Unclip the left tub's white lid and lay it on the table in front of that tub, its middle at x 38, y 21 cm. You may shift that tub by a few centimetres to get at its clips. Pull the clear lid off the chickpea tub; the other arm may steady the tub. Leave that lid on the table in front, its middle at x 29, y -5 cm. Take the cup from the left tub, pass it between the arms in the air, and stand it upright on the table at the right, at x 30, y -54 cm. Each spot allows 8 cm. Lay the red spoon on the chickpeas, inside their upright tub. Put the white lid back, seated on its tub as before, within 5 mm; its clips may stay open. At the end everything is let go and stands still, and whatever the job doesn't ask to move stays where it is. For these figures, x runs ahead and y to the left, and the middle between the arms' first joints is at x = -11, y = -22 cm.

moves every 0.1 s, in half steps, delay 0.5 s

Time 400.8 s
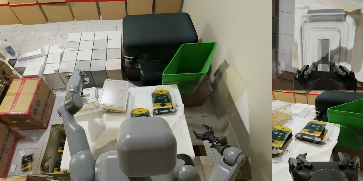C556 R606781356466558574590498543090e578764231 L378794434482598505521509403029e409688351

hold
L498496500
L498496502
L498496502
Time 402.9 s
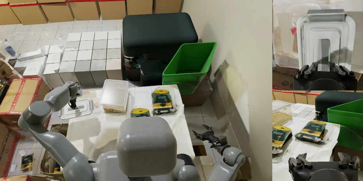C556 R606781356466558574590498543090e578764231 L375789395481598505522509403029e382664324

L501628494
L500622498e508584537
L500590500e506566525
L500564498
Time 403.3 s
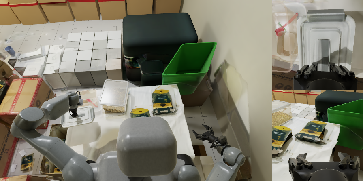C556 R606781356466558574590498543090e578764231 L377801386481598505521509403029e378668320

L502538504
L502528502
L500508500502500500514
L502496502502502500512
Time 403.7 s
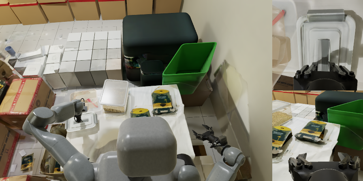C556 R606781356466558574590498543090e578764231 L377825384481598504522508403029e379682327

L502496498500502498509
hold
L501502494e506496505
Le507496507
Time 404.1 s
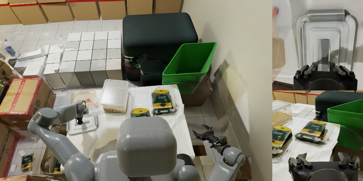C556 R606781356466558574590498543090e578764231 L377829385481598505522509403030e380686329

hold
hold
hold
hold
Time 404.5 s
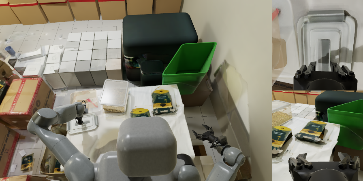C556 R606781356466558574590498543090e578764231 L377829385482598505521509403040e380686329

hold
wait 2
L500484502
L500468502
L508452505506502499500
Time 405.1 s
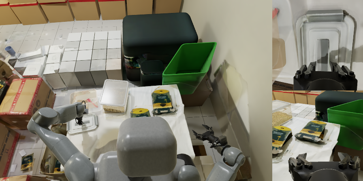C556 R606781356466558574590498543090e578764231 L377829385482598505521509403040e380685329

L512446503512506497500
L535454512529516491500
L554462520544524486500
L567474513546526484500
L571478513548528483500
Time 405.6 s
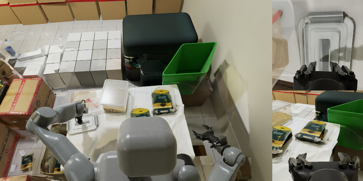C556 R606781356466558574590498543090e578764231 L378822386482598508519512403040e377681324

L569478517548528483500
L565480515548526485500
L564478519550526485500
L561484512548528485500e482548462
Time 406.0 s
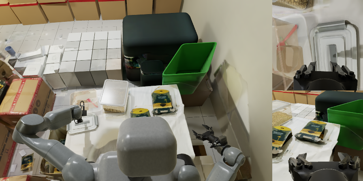C556 R606781356466558574590498543090e578764231 L387814392494591541505541409040e369679311

L555486512546528484500e490550483
L551484517548526485500
L550484521548524487500
L552488519547526489500
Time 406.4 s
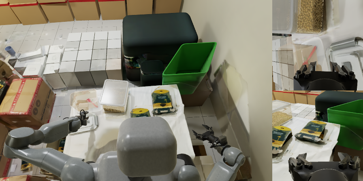C556 R606781356466558574590498543090e578764231 L400808398513572568495569428040e364684301

L550486521547526489500
L546490521547526489500e533580554
L530496517535518491500e526566537
L515502514522510496500
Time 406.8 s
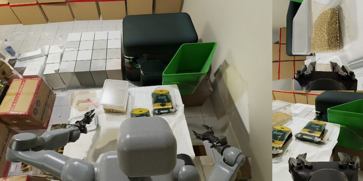C556 R606781356466558574590498543090e578764231 L413802401535541584493591458040e364694301

L503500508510506499500
L500504502
L494502501
L496502500
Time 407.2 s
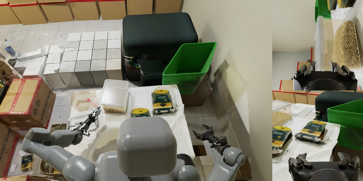C556 R606781356466558574590498543090e578764231 L424798405553509585498600490040e368705311

L496502500
L496502500
hold
hold
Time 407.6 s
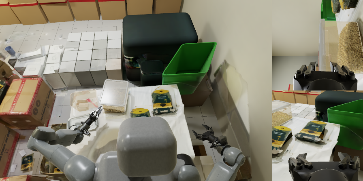C556 R606781356466558574590498543090e578764231 L425798406555505583498600495040e371710314

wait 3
L507500513
L516500524
L523500532
L525500535
L519502528
L516500522
L507502511500498502460
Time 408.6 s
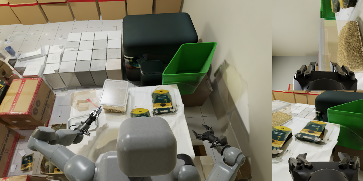C556 R606781356466558574590498543090e578764231 L426798409555505584498600495040e372710316

L504500504500498502460
L504498502500500500472
L504500500500500500482
L504500500500500500482
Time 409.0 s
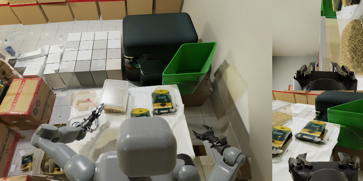C556 R606781356466558574590498543090e578764231 L429798414555505584498600495040e373711318

L504500500500500500482
L504490502
L504480500
L504464500
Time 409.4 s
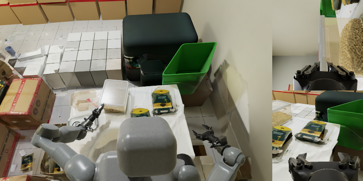C556 R606781356466558574590498543090e578764231 L429798414554506584497600495019e373710318

L504450500e477476472
L504442500e473474465
L502440504
L502462502
L502482500
L500498498
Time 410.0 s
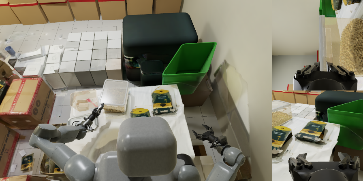C556 R606781356466558574590498543090e578764231 L430794414554507584496600494019e372707316

hold
L496500483
L495500467
L493500427500502498490
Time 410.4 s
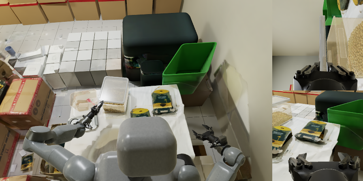C556 R606781356466558574590498543090e578764231 L430786415554506584497600495019e368704312

L494498399
L490502376498504498490
L493498369e466496398
L491498366500502498490e471496391
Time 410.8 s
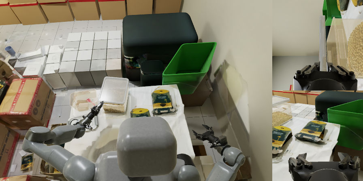C556 R606781356466558574590498543090e578764231 L429786410554506584497600495019e366703307

L491500366500502498490
L493498367
L489500366498502498490
L491502366498504500490
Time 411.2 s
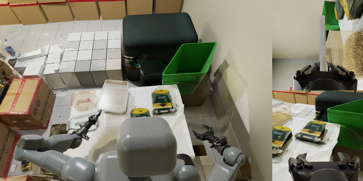C556 R606781356466558574590498543090e578764231 L427787385557506582497600495019e361701293

L491500370
L493514393
L495528413496502500490
L497558449494502501490e502532542
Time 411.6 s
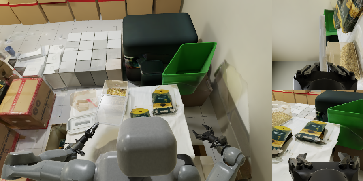C556 R606781356466558574590498543090e578764231 L426787361559505581497600496019e358699278

L495582473494500503490
L501596488493502505490
L499602492493502505490
L498602496493502505490e521576534
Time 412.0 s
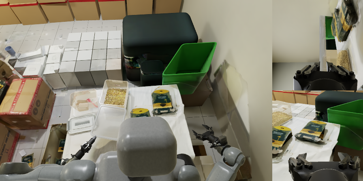C556 R606781356466558574590498543090e578764231 L425789340560506580497600495019e358700272

L500602496493502507490e521574512
L494580497493500507490
L498560500491500507490
L496542500487500511490
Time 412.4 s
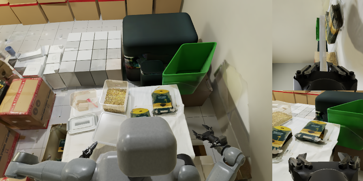C556 R606781356466558574590498543090e578764231 L424806337559511580494599490019e360710283

L496540498480500516490e490478481
L496526500482500514490e486470477
L498518502485498511490
L502510500489500505514
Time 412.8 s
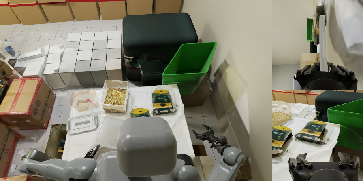C556 R606781356466558574590498543090e578764231 L424824336559519578489598484020e363720287

L500502500496500502508
L498500498500500500507
hold
hold
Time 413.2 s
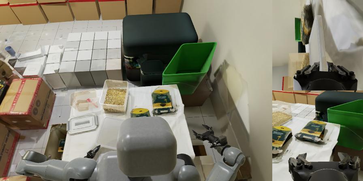C556 R606781356466558574590498543090e578764231 L424829336557533575480594474021e362718285

hold
hold
hold
hold
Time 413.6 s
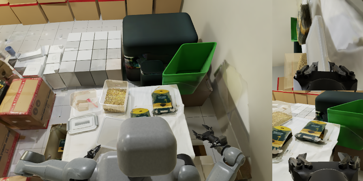C556 R606781356466558574590498543090e578764231 L424829336557534575480594472029e362716285

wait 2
L493494489
L484490478
L481476474500500500506
L486464479498500500506
L492442495498498500505
L497426508
L486424541490492503500
L471434569481486506500
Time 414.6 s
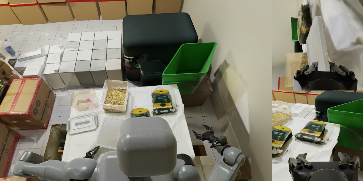C556 R606781356466558574590498543090e578764231 L421826332557535575479594472032e360711281

L461432605479482508500
L456440616475480510500
L451438626475480512500
L454440622475482512500e504488484
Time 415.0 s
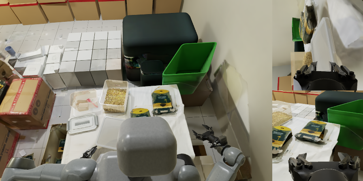C556 R606781356466558574590498543090e578764231 L418817333554541573478591466034e359701271

L450440622475482514500e497502512
L450448618471482513500
L452448622473482513500
L443448629474480516500
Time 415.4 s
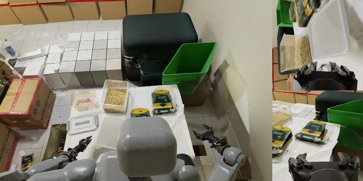C556 R606781356466558574590498543090e578764231 L407808353539560570477580444034e359690257

L441458629472480515500
L441464631473478513500
L441476631473478513500
L441486627473478513500
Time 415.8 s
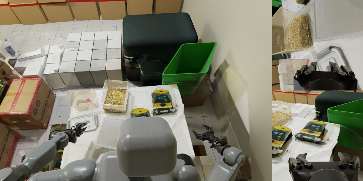C556 R606781356466558574590498543090e578764231 L395799378521580556480560422034e359694265

L448498615477480514500e550552644
L451504606479482512500e561546633
L461514587479482506500
L460510578481484508500
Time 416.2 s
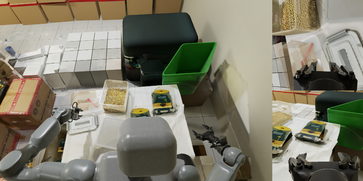C556 R606781356466558574590498543090e578764231 L385795402506592538487539409034e362704289

L464502559487488507500
L474502542489492505500
L478500518494494503500
L489498507
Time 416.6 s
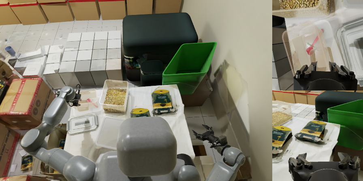C556 R606781356466558574590498543090e578764231 L379797420497597525494524403034e371710313

L492498497
L496496498
L496496500
hold
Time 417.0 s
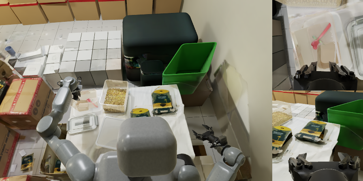C556 R606781356466558574590498543090e578764231 L375798429492598517498517401034e380712327

hold
hold
hold
L498516502
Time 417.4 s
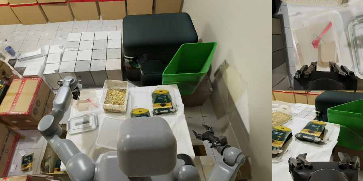C556 R606781356466558574590498543090e578764231 L374798429492598517499517401034e381711328

L498532504
L495556508
L493572509
L491566505
L487566505
L487570509
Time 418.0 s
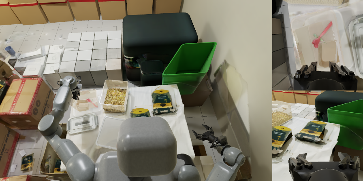C556 R606781356466558574590498543090e578764231 L373801430492598517499517402034e383713330

L492558503
L490546501
L489542507
L494544503
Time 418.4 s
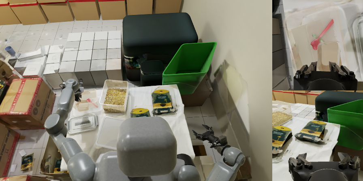C556 R606781356466558574590498543090e578764231 L372814433492598518498517402034e389718334

L492540499e535522516
L492522495500498502466
L501510490502498500466
L503502494502500498476
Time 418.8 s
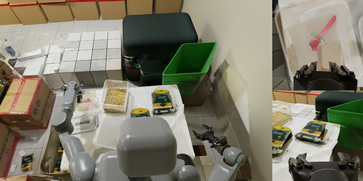C556 R606781356466558574590498543090e578764231 L372823434492598517498517402034e396722338

L506504499500502498494
L506508499
L506508499
L506494499
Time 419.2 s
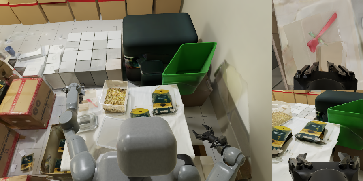C556 R606781356466558574590498543090e578764231 L370826433491598517499517402006e400724339

L506482499
L508456505
L507436511
L504410517
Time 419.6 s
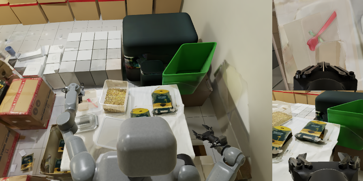C556 R606781356466558574590498543090e578764231 L370826433491598517499517402005e397723338

L505400513
L505388509
L508384505
L508410505
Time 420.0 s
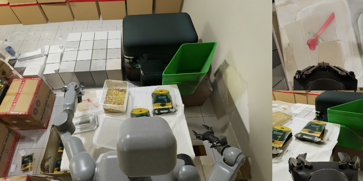C556 R606781356466558574590498543090e578764231 L370816433491598516499516401003e393719336

L508440505
L506474501
L504490502
hold
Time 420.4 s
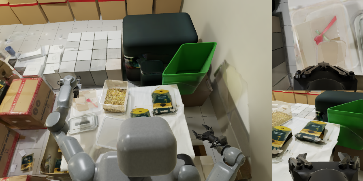C556 R606781356466558574590498543090e578764231 L370795434491598517499517401003e387712334

hold
hold
R492500501 L515496491
R486500503502498500500 L530494485500504500498
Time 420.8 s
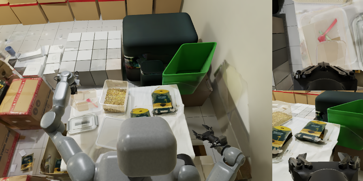C556 R606781356466558574590498543090e578764231 L370790434492598517498517401003e384709332

R465498507502494500500e513476473 L568486467498510498498
R451498511502492500500e518468466 L597482451496514498498
R427502509502486498500 L620474444496518498498
R414498512504484500500 L629472441496520498498
R404496515506484501500e504480478 L633476441498520498498
R404496518506486501500e513476475 L632480443498520498498e489478491
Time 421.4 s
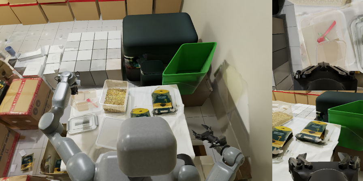C556 R602781358465556575590498544090e578763229 L378788429492598516496516401003e381709329

R400500512504484500500 L634486445496522498498e499476506
R402496514506484501500 L630488451496522498498
R404494516506484501500 L635494455496520498498
R402494518506484501500e514498505 L639498458496520498498
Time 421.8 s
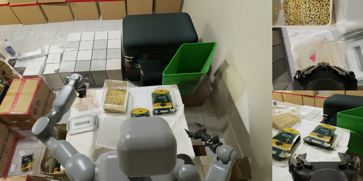C556 R586780361458554573585496552090e579760226 L403783418496599515486514402003e377707324

R402492518508484501500e521496506 L639502462496522498498e538484544
R400494514506482501500 L636504465496522498498e543480551
R402496514506482501500 L634506469496520500498
R402492518506484501500 L636508469496520498498
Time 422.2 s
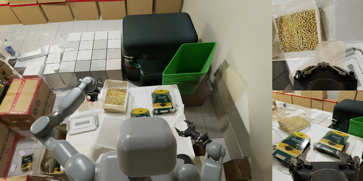C556 R570780364451552570580494560090e580759224 L425781409499599512475512404003e378705326

R401490520508484501500 L636510469494520497498
R401488520508484501500e518516536 L634514467494520497498e575488556
R404490518508484501500e520516540 L634514469494518497498e581482554
R404492515506482501500 L627510477498518500498
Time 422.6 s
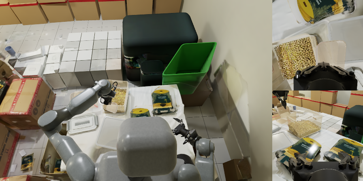C556 R551779367444549567574492567090e582760227 L453781402502600509462510408003e387703335

R420492514506486501500 L623508478498518498498
R436492514506490501500 L619510476496516498498
R457496510502492500500 L584510484496510498498e566478527
R471498505 L555506489498506498498e546468519
